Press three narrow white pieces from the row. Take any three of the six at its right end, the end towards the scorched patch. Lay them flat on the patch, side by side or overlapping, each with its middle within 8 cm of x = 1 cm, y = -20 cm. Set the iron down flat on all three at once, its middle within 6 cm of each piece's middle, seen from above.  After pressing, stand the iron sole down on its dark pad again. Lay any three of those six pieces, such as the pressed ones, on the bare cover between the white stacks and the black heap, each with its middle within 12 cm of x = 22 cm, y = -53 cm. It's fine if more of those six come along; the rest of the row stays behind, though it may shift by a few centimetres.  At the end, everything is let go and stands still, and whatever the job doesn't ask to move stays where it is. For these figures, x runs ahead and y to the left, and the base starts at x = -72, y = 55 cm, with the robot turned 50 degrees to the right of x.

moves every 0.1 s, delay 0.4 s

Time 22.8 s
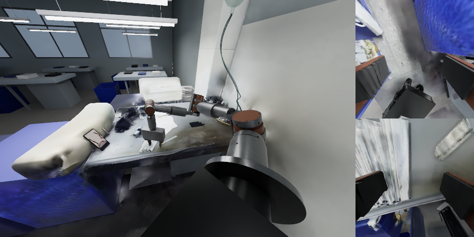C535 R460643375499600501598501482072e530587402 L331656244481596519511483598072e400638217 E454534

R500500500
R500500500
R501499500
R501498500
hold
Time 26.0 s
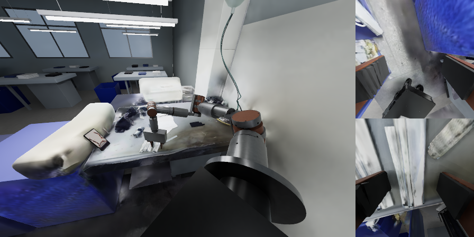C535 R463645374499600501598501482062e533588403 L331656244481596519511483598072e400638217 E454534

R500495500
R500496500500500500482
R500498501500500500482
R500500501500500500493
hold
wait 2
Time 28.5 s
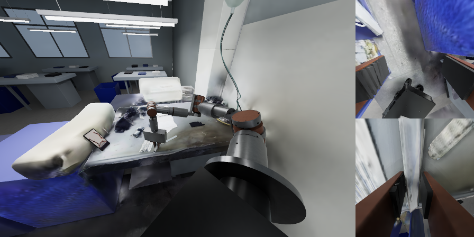C535 R463645374499600501598501482017e533588403 L331656244481596519511483598072e400638217 E454534

R506475504500502501500
R512466507500504501500
R533478518500511500500
R550493527500517500500
R560500532500519500500
R561500533500519500500
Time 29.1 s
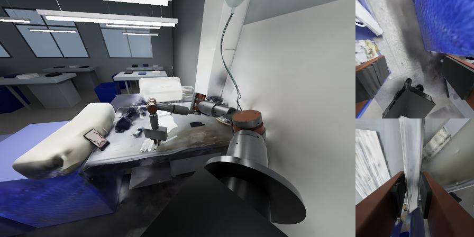C535 R465638375499600500598501480017e536585405 L331656244481596519511483598072e400638217 E454534

R562501533501519499500
R562501533501519499500
R562500533500519499500
R564500533500520499500
R556502528500518499500
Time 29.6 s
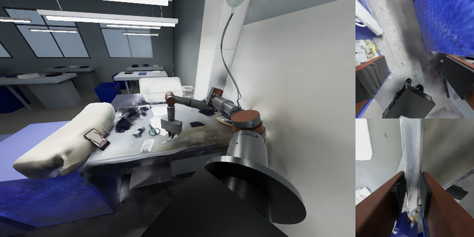C535 R492634389499600500587501451017e564577411 L331656244481596519511483598072e400638217 E454534

R549504524500516499500
R530514515500509499500
R515523507500503499500
R505523501
R503519500
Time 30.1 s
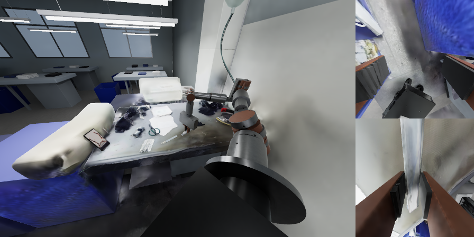C535 R521635405499600501566501425017e597562407 L331656244481596519511483598072e400638217 E454534

R501511499500500500514
R501505499500500500506
R500502500
R500502500
hold
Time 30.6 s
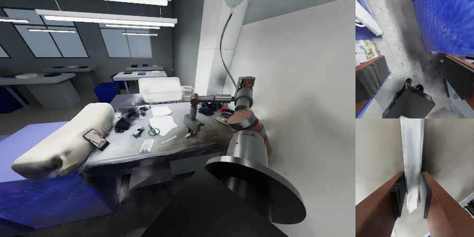C535 R527644407499600500562501422020e604559405 L331656244481596519511483598072e400638217 E454534

hold
hold
hold
R500501500
R500502500
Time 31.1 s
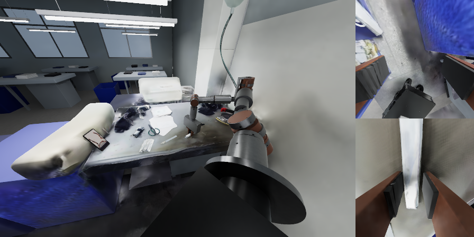C535 R527645407499600500562501422024e604559405 L331656244481596519511483598072e400638217 E454534

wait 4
R500494500
R500489500
R499496500
R500504501
R500504500500500500489
R500501500500500500489
R500500500500500500495
R500500500500500500495
R500500500500500500495
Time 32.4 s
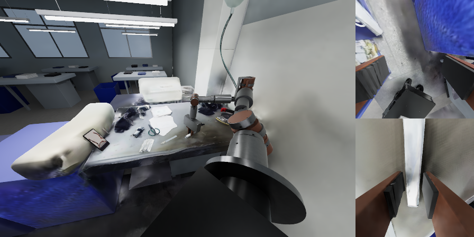C535 R527645407499600500562501422021e604559404 L331656244481596519511483598072e400638217 E454534

R501496499500500500505
R502493498
R508496490
R514499483
R513503486
R509506490
R505504495500500500514
R502501499500500500505
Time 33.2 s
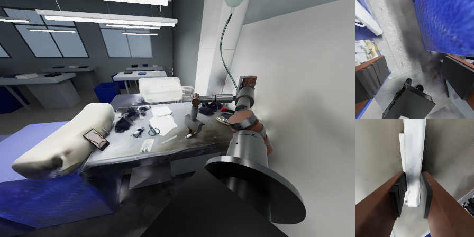C535 R529643404499600501562501422017e605557404 L331656244481596519511483598072e400638217 E454534

hold
hold
hold
hold
hold
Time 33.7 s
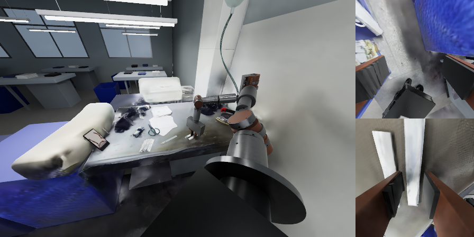C535 R532645401499600501562501422024e608554402 L331656244481596519511483598072e400638217 E454534

R500500500500500500489
R500500500500500500489
R500500500500500500495
hold
hold
R501496499500500500506
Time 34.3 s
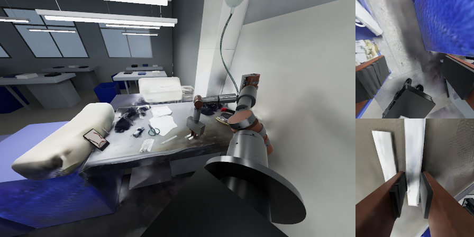C535 R532645400499600501562501422017e608554402 L331656244481596519511483598072e400638217 E454534

R502493497
R508495490
R514499483
R513503486
R509506490
R504504495500500499514
R501501499500500499506
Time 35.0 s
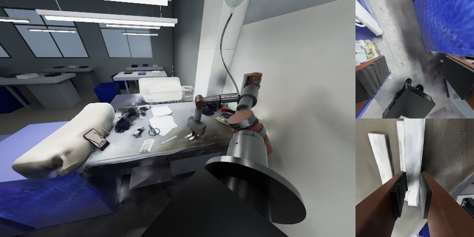C535 R535643398499600501562501422017e610552401 L331656244481596519511483598072e400638217 E454534

hold
hold
hold
hold
hold
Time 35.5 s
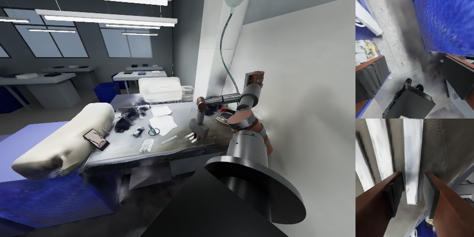C535 R538645394500600500562500422024e612550399 L331656244481596519511483598072e400638217 E454534

R500494500500500500505
R500488500500500500505
R502480506500500501519
R505475511500500501517
R508475516501500500524e513497491
R508476518501500500520e512500491
R504482515501501501513
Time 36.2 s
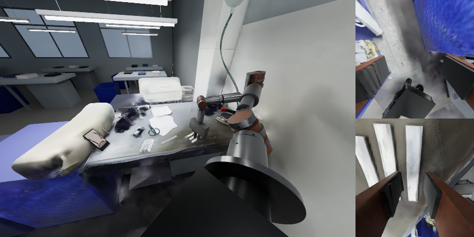C535 R538642394500600500562500422034e613550399 L331656243481596519511483598072e400638217 E454534

R505490511500501501507
R504496505
R501499501
hold
hold
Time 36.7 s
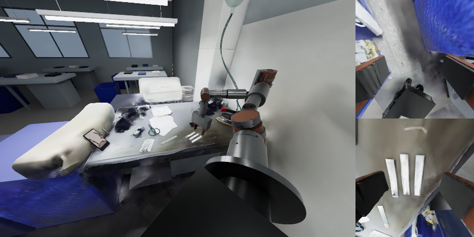C535 R542631401500600501562501422070e618547395 L331656244481596519511483598072e400638217 E454534

R507497503500503500500
R514494505500506500500
R531488510500514500500
R545483515500520500500
R554480519500524499500
R558479519500526499500
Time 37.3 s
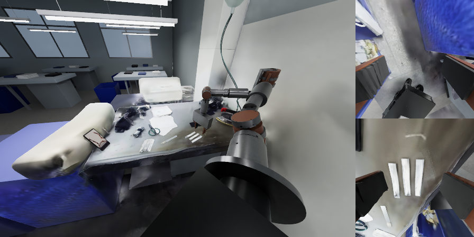C535 R544629402499600501560501420071e621545392 L331656243481596519511483598072e400638217 E454534

R559478519501527500500e529490457
R560477519501527500500e525494460
R558477520500526500500
R558478520500526500500
R557480521500527500500
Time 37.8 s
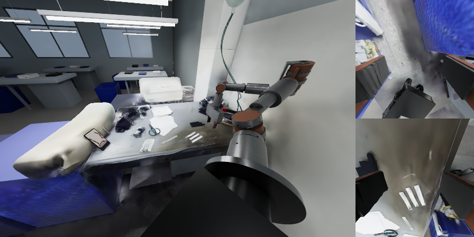C535 R570620411500600500524500403071e635535374 L331656244481596519511483598072e400638217 E454534

R556481523500527500500
R550488533500521500500
R545494543500516500500
R535499546500513500500
R529502546500511500500
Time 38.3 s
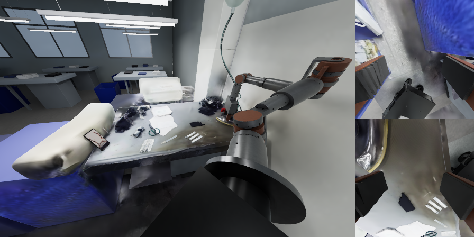C535 R600609422500600500475500403071e643532359 L331656244481596519511483598072e400638217 E454534

R519503532500506500500
R510504519500504500500
R504502509
R501501502
hold
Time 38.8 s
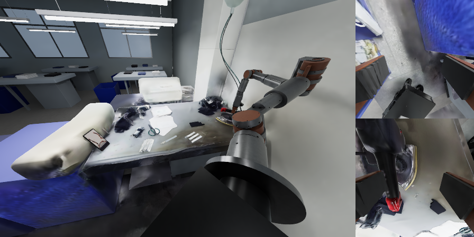C535 R621607443500600500450500413071e639533367 L331656243481596519511483598072e400638217 E454534

hold
hold
R504500505500499500500
R508500510
R510508513500499500493
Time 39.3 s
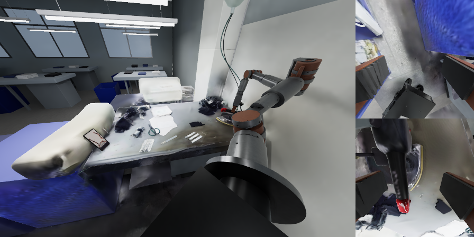C535 R623608446500600500448500415071e637534371 L331656244481596519511483598072e400638217 E454534

R511516514500498499493
R507524508499499499491
R501529502499500500493
R500524500500500500494
R500517499500500500495
R500509499500501500460
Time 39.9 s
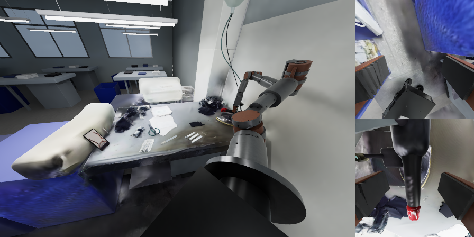C535 R627612452501600500450500413064e635536375 L331656244481596519511483598072e400638217 E454534

R499503499500501500460
R500500500500500500463
R500500500500500500467
R500500500500500500467
R500500500500500500467
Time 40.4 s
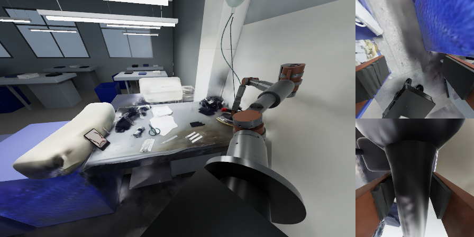C535 R627621452501600500450500413036e635539376 L331656244481596519511483598072e400638217 E454534

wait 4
R500493500
R500486500
R496477498500499500490
R491470496
R475480488500492500490
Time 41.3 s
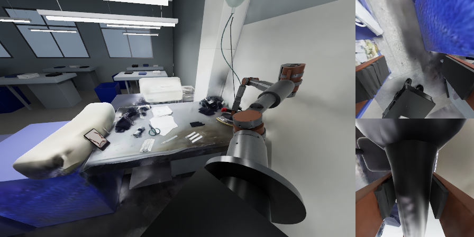C535 R627621452501600500451500413034e635538376 L331656244481596519511483598072e400638217 E454534

R461493480500486500490
R455498476500484501490
R455498476501484501490
R455499476500485500490
R455499476500485500490
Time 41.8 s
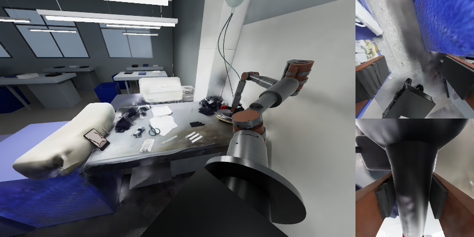C535 R620612448502600499458500409034e635535374 L331656244481596519511483598072e400638217 E454534

R454499475500484500490
R453499475500484500490
R453499476500485501490e496510510
R454499476500484501490e494512513
R453499476501484501490
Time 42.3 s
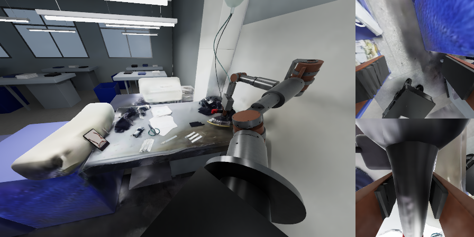C535 R595611435501600500486500401034e637535372 L331656244481596519511483598072e400638217 E454534

R453499476501484500490
R453499476500484500490
R452499476500484500490
R452500476500484501490
R453500476500484501490
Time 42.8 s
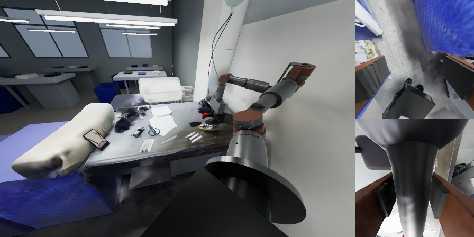C535 R571611421501600500515500401034e633539378 L331656244481596519511483598072e400638217 E454534

R455500476500485500490
R455500477500485500490
R469509484500489501490
R482518491500494501490
R494521496
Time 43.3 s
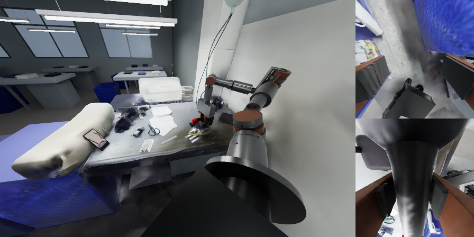C535 R546611409501600500542500409034e621545392 L331656244481596519511483598072e400638217 E454534

R499520499
R501513500
R501507500
R500505500
R500505499
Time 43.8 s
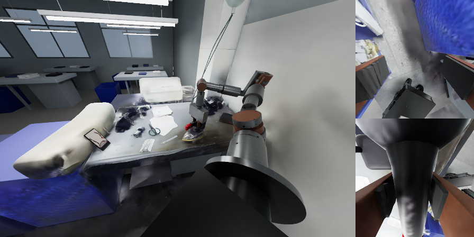C535 R535618403500600500554500416034e611551400 L331656244481596519511483598072e400638217 E454534

R500502499500500500514
R500500500500500500508
hold
hold
hold
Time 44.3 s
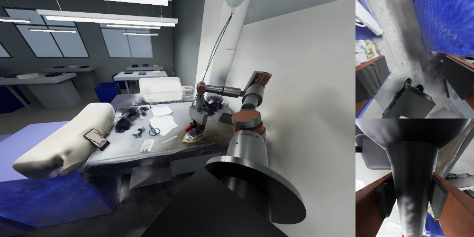C535 R535622403500600500553500415036e612551400 L331656244481596519511483598072e400638217 E454534

hold
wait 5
R500500500500500500460
R500500500500500500460
R500500500500500500467
R500500500500500500467
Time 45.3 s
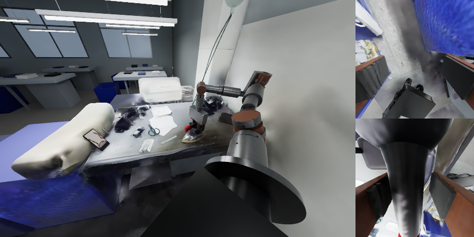C535 R535622403500600500553500415043e612551400 L331656244481596519511483598072e400638217 E454534

R500500500500500500467
R500493500
R500486500
R502476503
R505469505500501501490
R521478514501508501490
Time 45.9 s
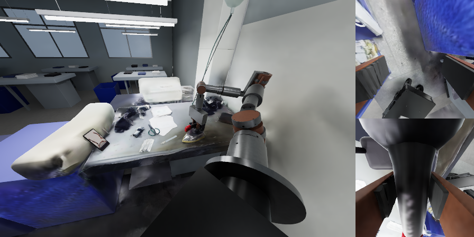C535 R535622403500600500553500415034e612551399 L331656244481596519511483598072e400638217 E454534

R536490521501514500490
R545496525500516499490
R546498525500516500490
R548499526501517500490
R548499526500516500490
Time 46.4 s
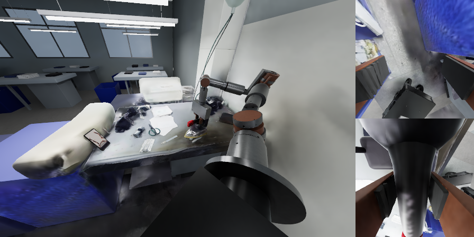C535 R541612406500600500548500412034e617548396 L331656243481596519511483598072e400638217 E454534

R548499526500516500490e520495476
R547499525500516500490e517498479
R546498525500516500490
R547499525500516500490
R546499525501516500490
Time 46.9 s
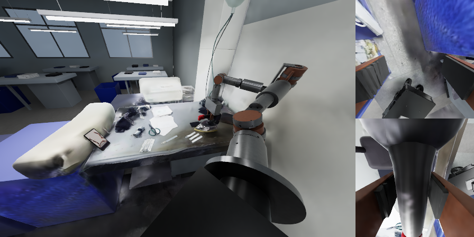C535 R566611420501600500520500402034e631540381 L331656244481596519511483598072e400638217 E454534

R546499525501516500490
R546499525500516500490
R546499525500516500490
R546499525500515500490
R546499525500515500490
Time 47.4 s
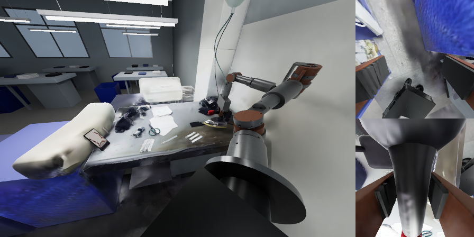C535 R591611433501600500491500400034e637538373 L331656244481596519511483598072e400638217 E454534

R545500525500516500490
R545500525500516500490
R533507518500511500490
R521514512500507500490
R510517506500504500490
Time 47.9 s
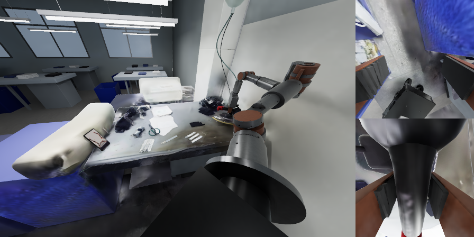C535 R615610447501600500463500407034e637538373 L331656244481596519511483598072e400638217 E454534

R502519502
R499513500
R500507499
R500505500
R500505500
